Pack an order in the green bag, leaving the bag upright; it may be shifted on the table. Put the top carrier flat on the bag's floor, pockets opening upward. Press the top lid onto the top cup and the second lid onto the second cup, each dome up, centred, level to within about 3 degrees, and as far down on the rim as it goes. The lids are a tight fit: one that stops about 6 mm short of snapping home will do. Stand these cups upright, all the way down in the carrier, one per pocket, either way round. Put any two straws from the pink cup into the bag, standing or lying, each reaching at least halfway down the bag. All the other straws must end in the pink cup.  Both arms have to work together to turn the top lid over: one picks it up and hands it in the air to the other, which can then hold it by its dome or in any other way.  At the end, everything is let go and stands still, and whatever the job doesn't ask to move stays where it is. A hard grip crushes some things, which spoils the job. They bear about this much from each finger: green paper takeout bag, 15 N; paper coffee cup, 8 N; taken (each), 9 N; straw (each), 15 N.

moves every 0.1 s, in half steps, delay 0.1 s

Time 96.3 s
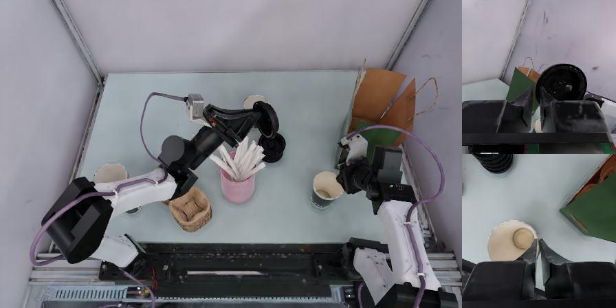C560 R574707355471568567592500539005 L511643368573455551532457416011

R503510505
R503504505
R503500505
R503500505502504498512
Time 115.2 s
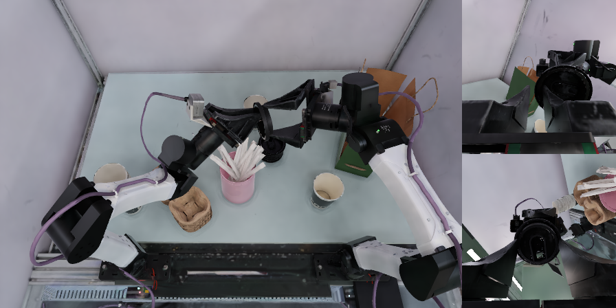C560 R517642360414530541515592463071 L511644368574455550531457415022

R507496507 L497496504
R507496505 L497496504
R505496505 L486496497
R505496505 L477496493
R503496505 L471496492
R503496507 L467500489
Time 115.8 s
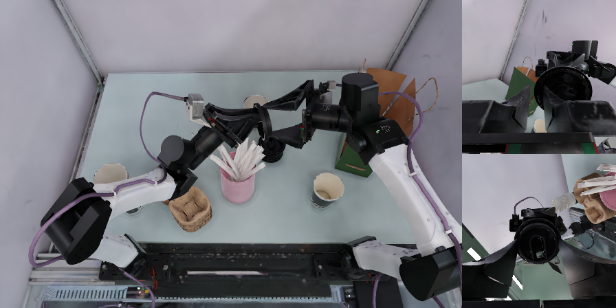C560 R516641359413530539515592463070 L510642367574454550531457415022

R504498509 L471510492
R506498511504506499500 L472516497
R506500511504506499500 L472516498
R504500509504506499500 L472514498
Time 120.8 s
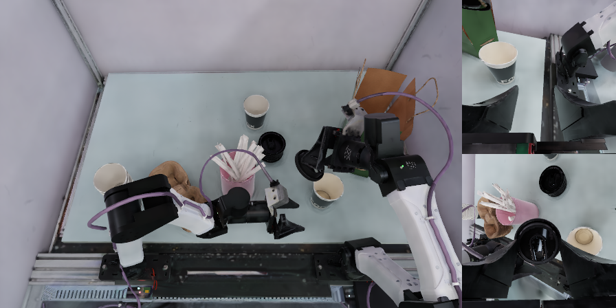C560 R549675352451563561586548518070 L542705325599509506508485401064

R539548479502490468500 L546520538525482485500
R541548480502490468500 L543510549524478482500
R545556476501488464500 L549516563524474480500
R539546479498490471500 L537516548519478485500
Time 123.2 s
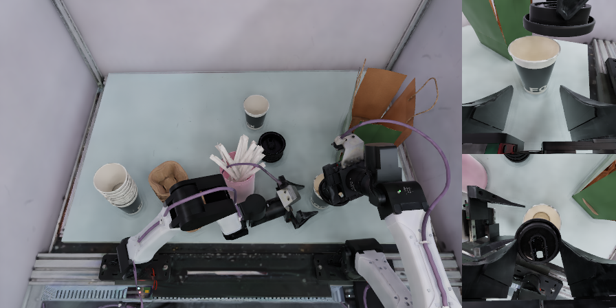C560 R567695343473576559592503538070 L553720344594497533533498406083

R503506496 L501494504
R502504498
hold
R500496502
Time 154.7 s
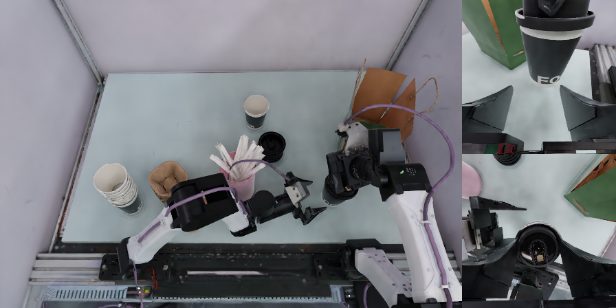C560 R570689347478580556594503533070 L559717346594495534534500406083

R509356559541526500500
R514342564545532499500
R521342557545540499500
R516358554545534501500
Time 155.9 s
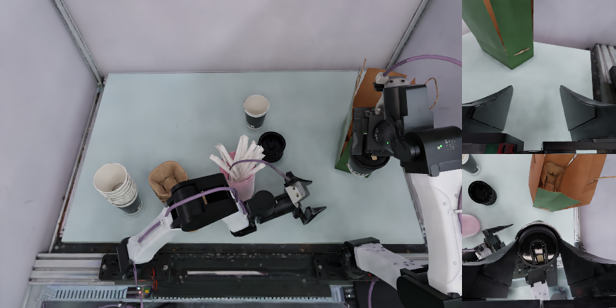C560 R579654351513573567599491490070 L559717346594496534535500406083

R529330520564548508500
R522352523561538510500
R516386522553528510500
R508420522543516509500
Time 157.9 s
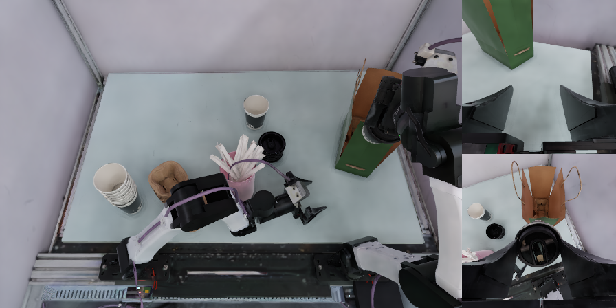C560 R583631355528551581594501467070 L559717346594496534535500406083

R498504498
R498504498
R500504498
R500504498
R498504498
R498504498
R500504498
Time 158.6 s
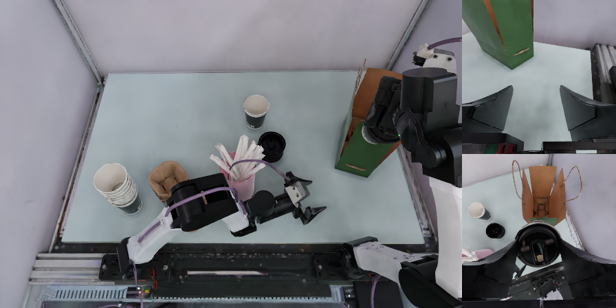C560 R582632355528551581595501467070 L559717346594496534535500406083

R500504498
R500504498
R500504498
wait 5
R515498525496500501500 L500472500
R529498551491500502500 L498444498498500502500
R543494574491500504500 L497416495
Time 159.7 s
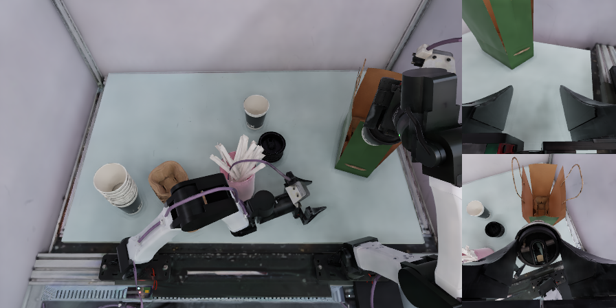C560 R584632355528553580594500467070 L559717346594497535535500406083

R525492568493496505500 L497418495
R518490573497490505500 L493424495500498502500
R520482573499488504500 L489446494496498507500
R532466574505492505500 L485452495495498513500
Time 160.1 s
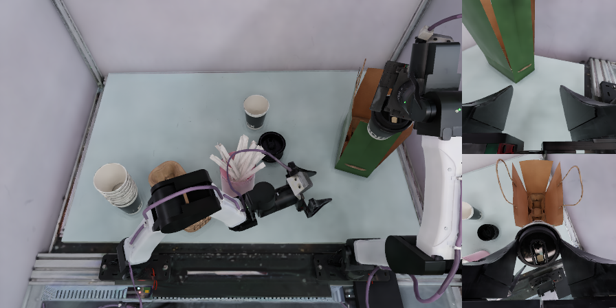C560 R590636366529562573594498465070 L559701347593493535535500406083

R529470559505496503500 L487460493496498511500
R522492563499494504500 L486450497496498509500
R518504563497494504500 L485452503496496511500
R528502573500496502500 L482450507495496515500
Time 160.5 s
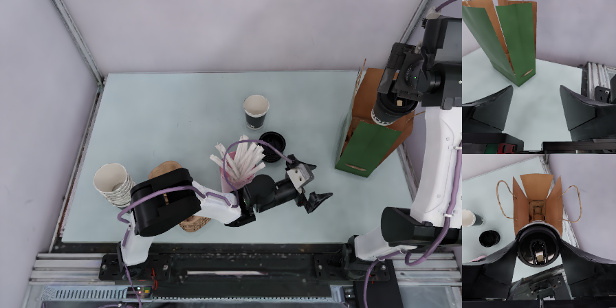C560 R595635377527564572594499466070 L557691346593495536536500407083

R523500558 L486456507496496511500
R523506562502496502500 L488446520496496509500
R522504563504496501500 L489444533496494509500
R528504577506498501500 L488442542495494513500
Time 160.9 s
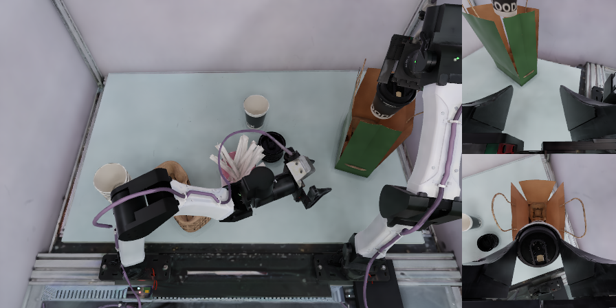C560 R599639386525568569594499467070 L554683347593500537537500407083

R522502563506500501500 L489450533498494510500
R522512565504500501500 L490452539496496511495
R522518565504500503500 L491464547495496513495
R526520573504500503500 L490466561495494517494
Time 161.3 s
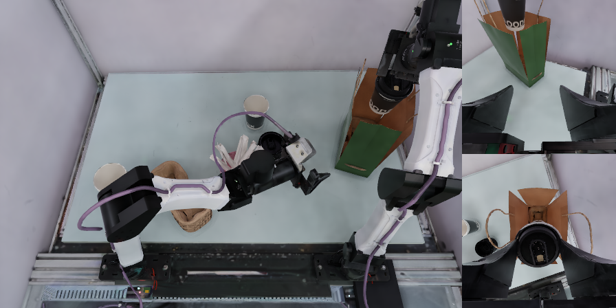C560 R601645395524572566594499467070 L552675354591504541541500409081

R523512560 L490472549495496513494
R520528553500500502500 L491476547495496517495
R516538542495498503500 L490482549492498521494
R516546544493500505500 L490476563491496523500
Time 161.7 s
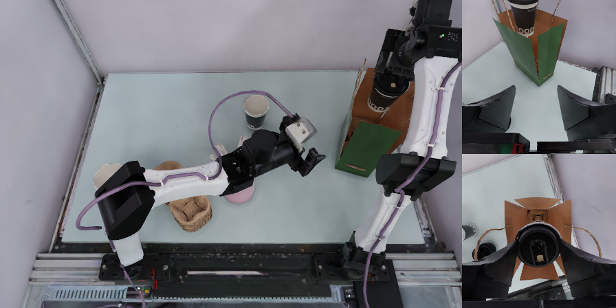C560 R604653404523575562594499467070 L549671363588511546546500411074

R515534538 L491484553492496519500
R516546534495500505500 L491506553489494522494
R513552527495500505500 L493532554484496529495
R513560529493500505500 L493536568483494533494
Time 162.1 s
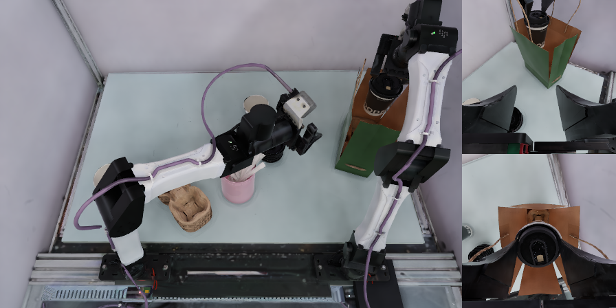C560 R606662409520580556594499467070 L546662372585516550551501414068

R513548529 L495538558486494528494
R512552531 L479542557484494529495
R511564527504500501500 L470544551480494531494
R511570525 L461536562478492530494
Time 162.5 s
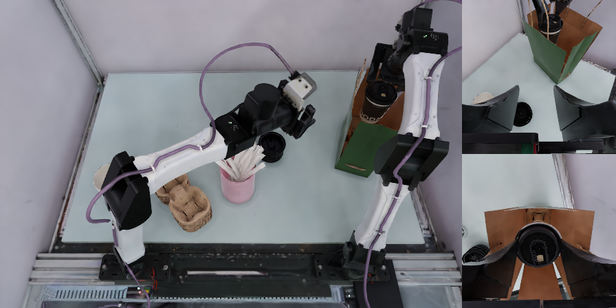C560 R607675410518585549594499467070 L543662382580527554555502417061

R511540525515500499500 L448536567478490530495
R513512529523502496500 L439546563475490532494
R513498529525502497500 L436556555471490533494
R511480527523502496500 L435560552469492533494
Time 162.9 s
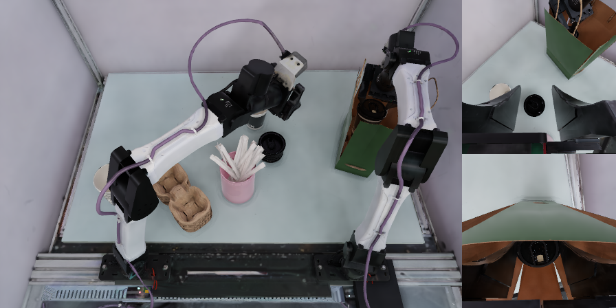C560 R607692410516589543595498467070 L534660393572538558562502421053

R510466522521502496500 L433566550469492533494
R510456520521502496500 L431568548469492531494
R507456514519502498500 L444588544470494529494
R506458511517500497500 L458604539470496527494
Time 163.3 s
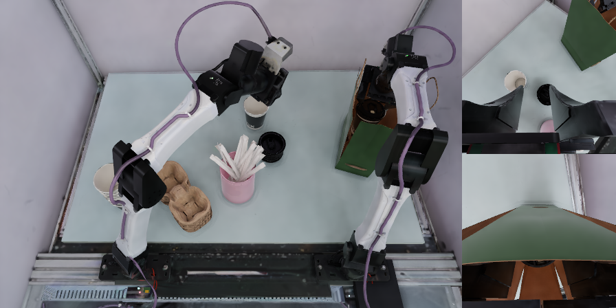C560 R607694412517587546595499467070 L522662403562552559568502427045

R507458507515500499500 L469614535471498523494
R507458507515502499500 L488622528476500520494
R505470505511500498500 L503620527481502513494
R501484504 L514610523486502507494
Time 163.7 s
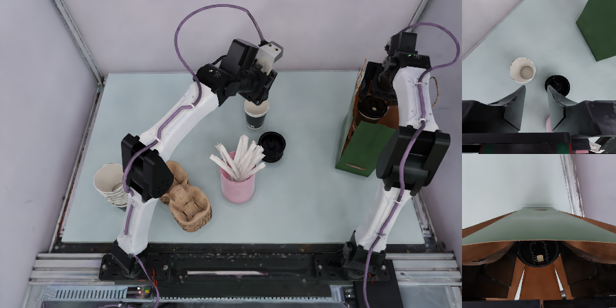C560 R608690413518585550594500467070 L516675409554564555571501429038

L517592518491504506494
R498508500 L517586520493504505494
R498510500 L517578520495504503494
R498510500 L515576519496504501494
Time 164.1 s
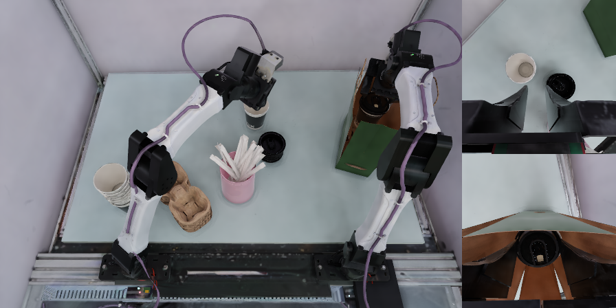C560 R609687414518583553594500467070 L517684410552568552571500429030

R498510500 L513572517496502501494
R498510500 L513568517496502501494
R498508500 L513562515496502501494
R498508500 L512558513496502501495
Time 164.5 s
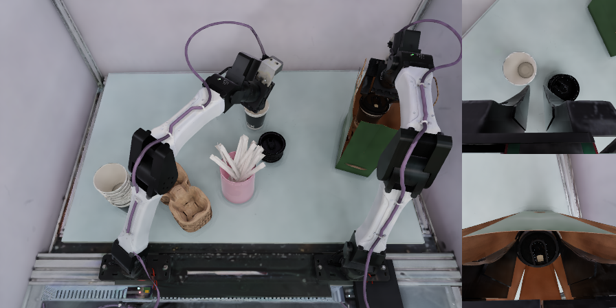C560 R608687414518583553594500467070 L517690412551569552571500430022

R498508500 L512558513494502501500
R498508500 L510560510494502501500
R500508500 L510560512494502501500
R500508498 L509554508494502501500
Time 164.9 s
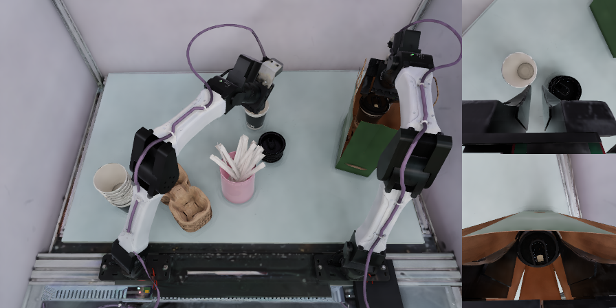C560 R609687414518583553594500467070 L517693412551569552571500430018

R500508498 L509546508494504501500
R500508500 L509542504494504501500
R500508498 L509542504494504501500
R500508498 L509540504496504501500
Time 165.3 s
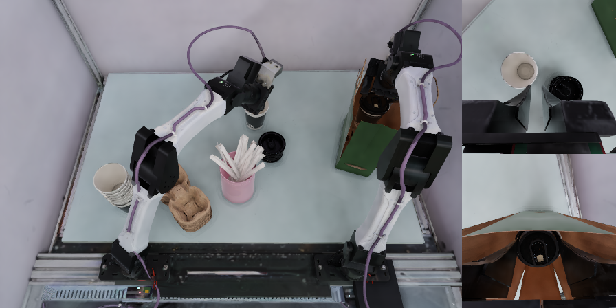C560 R609687414518583553594500467070 L517694413551569552571500430018

R500506500 L509540504496504501500
R498504500 L507538504496502501500
R500504498 L504528501
L502512500
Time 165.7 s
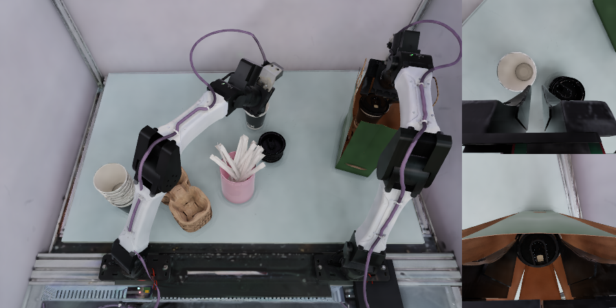C560 R609688414518583552594500467070 L518698413551570550570499429018

L500496500
L502490502
L500492500
L498492500
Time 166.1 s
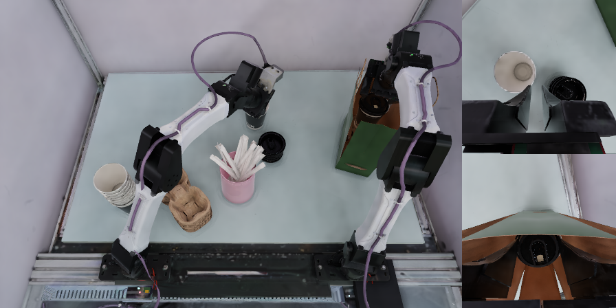C560 R609689414518584552594500467070 L518700413551570549570499429018

L498492500
L498494500
L498494500
L498494500
L498494500
L498494500
R499502504 L515510519
R501506506 L531526539505500497500
R500508508 L541534549505500497500
R502508509 L533562539
R502508509 L522574525
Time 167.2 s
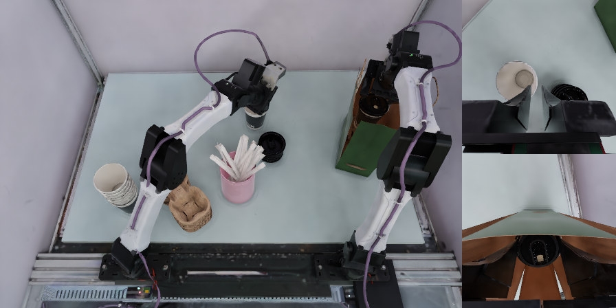C560 R609689414518584552594500467070 L522702418552568551570499429018

R502516509 L512550511
R503524507 L511526508
R500534508 L509518508502500498495
R502530511 L507518505502500500495
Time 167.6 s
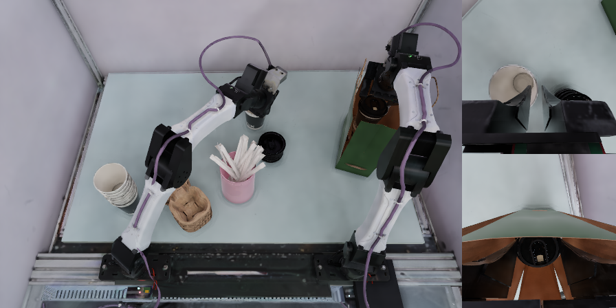C560 R608691413518585550594500467070 L523707420552568551570499429018

R503522517509502498500 L505520503500500500495
R505516517513502496500 L504520501500500502495
R505514517515502497500 L504520501500500502495
R501516504511502498500 L502518498498500502495
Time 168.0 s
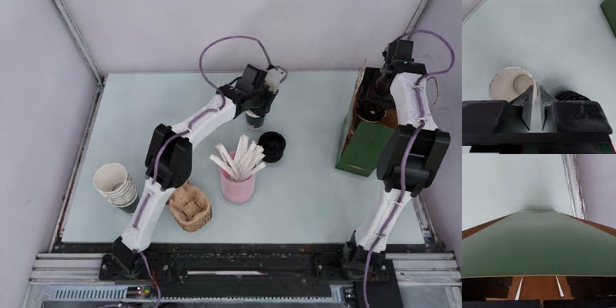C560 R609696414518584551594500467070 L524707420553567552570499429010

R498520498506502499500 L500516498
R497524493 L500510498
R496528487500502500500 L500506498
R495532483 L500506498
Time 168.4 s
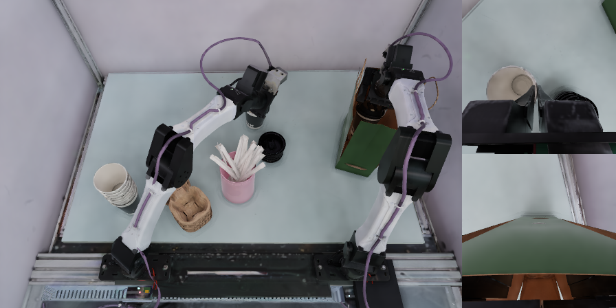C560 R609697416520580557594500467070 L524709421553567552570499429005

R495534483 L500504498
R493534482491500502500 L500504498
R493534482489500504500 L500504498
R493534482489500504500 L500504498
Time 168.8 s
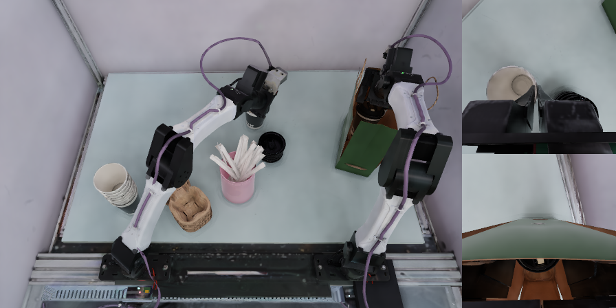C560 R609697416520578560594501467070 L524709421553567552570499429005

R493534482489500504500 L500504498
R496534481489502504500 L500504498
R496534481489502504500 L500504498
R495534483487502504500 L499504496
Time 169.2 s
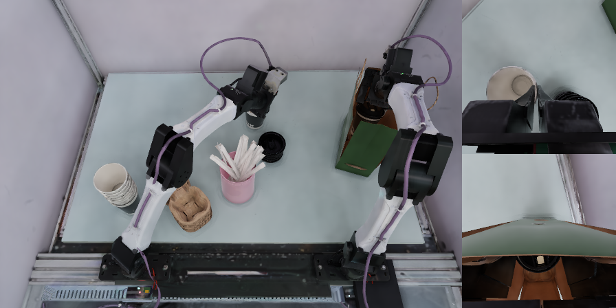C560 R609697416521577560594501467070 L524709421553567552570499429005

R495534483487502504500 L499504496
R495534483487502504500 L498504498
R495532483487500504500 L496504497
R495530485487500504500 L496504497
R495530485489500504500 L496504497
R495530485489500504500 L499504496
R495530485489500504500 L499504496
R495530485487502504500 L498504498
R497530485487502504500 L496502497
R497530485487502504500 L496502497
R495530485489500504500 L498502498
R495530485489500504500 L498504498
R495530485487500504500
R496518487491500502500
R498504489496502501500
R498492491500502500500
R499480494505502497500
R497470493511500496500
R499458496515500495500
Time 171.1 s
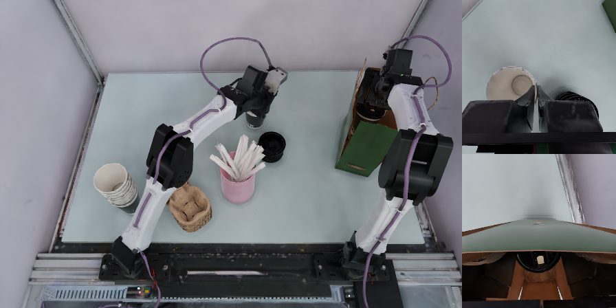C560 R609697416521576561594501467070 L524709421553568552570499429005

R499448496520500494500
R498440498524500492500
R501440506522500492500
R502442511520500492500
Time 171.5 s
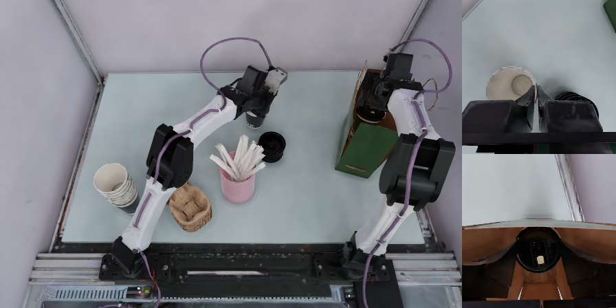C560 R609696413521574563594501467070 L524709421553568551570499429005

R503444517518500493500
R504444519518500493500
R504444519520500494500
R504444519520500494500
R504444519518500493500
R504446519518500493500
R505452517518500493500
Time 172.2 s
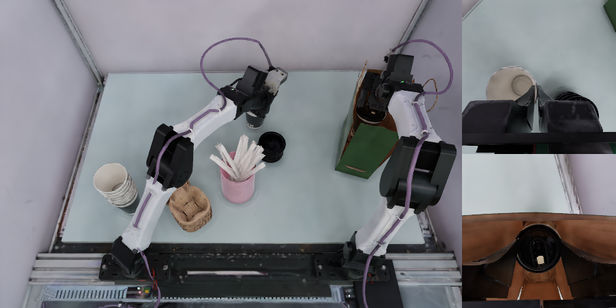C560 R608695412522574564594501467070 L524709421553568552570499429005

R505462517513500494500
R505474517511502496500
R504488511505502497500
R502496509
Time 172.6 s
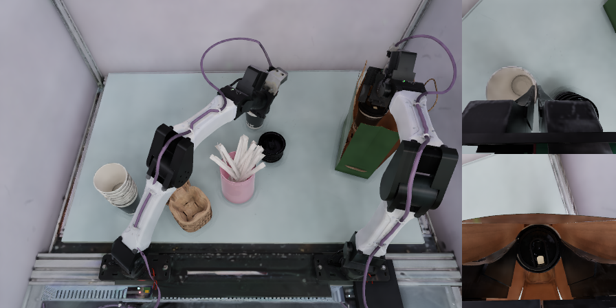C560 R609690414523569568594501467070 L524709421553568551570499429005

R503498507
R501500504
R502506502
R500510500
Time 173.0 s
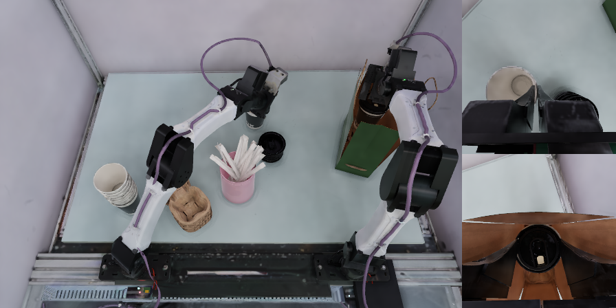C560 R609688415524568570594500467070 L524709421553568551570499429005

R500510500
R500510500
R500510500
R500510500
R500510500
R503512496509500498500
R504514493517500495500
R504518493517500495500
R502506490515500495500
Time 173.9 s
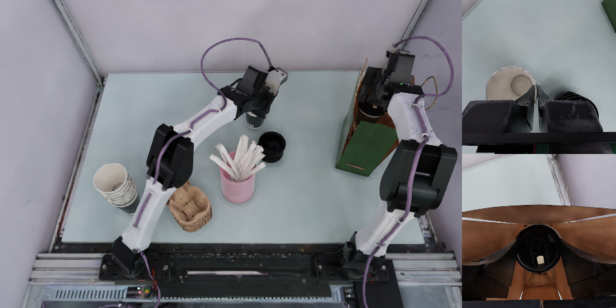C560 R609693414525567570594500467070 L524709421553568551570499429005

R504482501515500495500
R505482497513500496500
R502486492509500498500
R500490488
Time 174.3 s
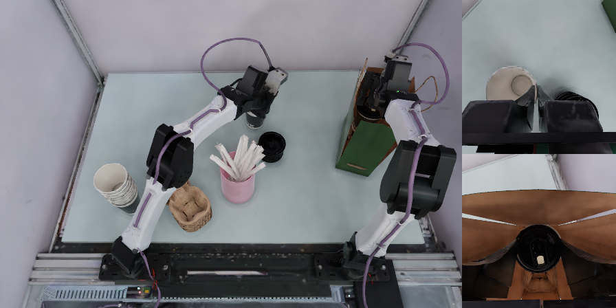C560 R609694415526563573594501466070 L524709421553568551570499429005

R500488488
R500486488
R501486486
R501486486
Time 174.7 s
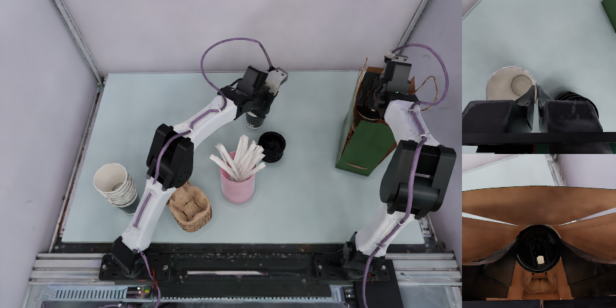C560 R609695415526563574594501466070 L524709421553568551570499429005

R500486488
R502488492
R503498496
R500506498
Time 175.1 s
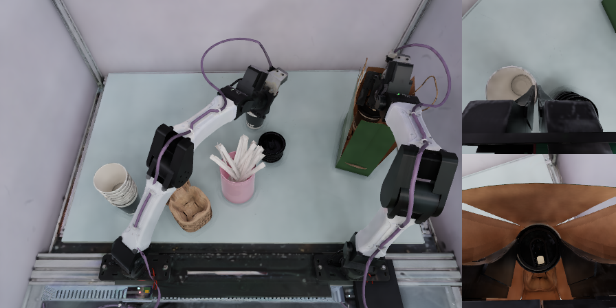C560 R609692414526561575594501466070 L524709420553568551570499429005

R500510498
R498508500
R500508500
R498508500
R500508500
R498508500
R500508500
R498506500
R502508502
R503508507
R503508507
R503508507
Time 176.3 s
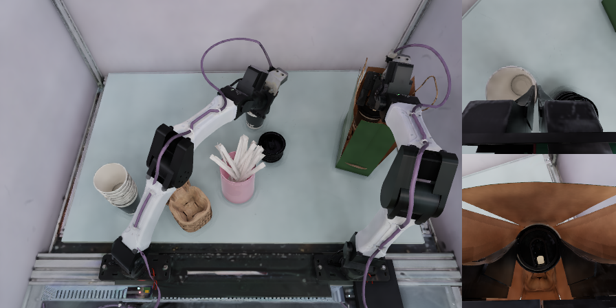C560 R609692414526561575594501467070 L524709420553568551570499429005

R503514507
R503518505
R501522504
R501526504
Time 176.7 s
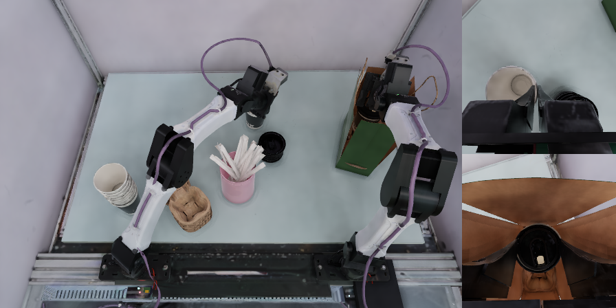C560 R609694414526561575594501467070 L524709420553568551570499429005

R501528504
R503530505
R503530507
R503530507500498500500
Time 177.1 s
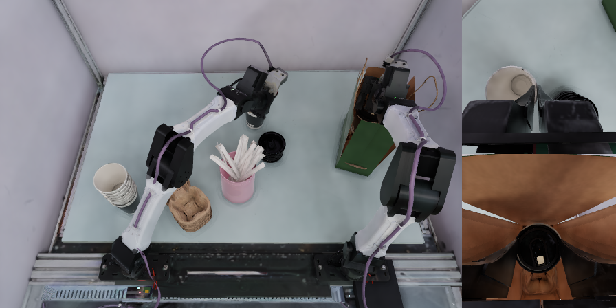C560 R609697414526562574594501467070 L524709420553568551570499429005

R503526507
R503524507
R503524505500500502500
R503524505
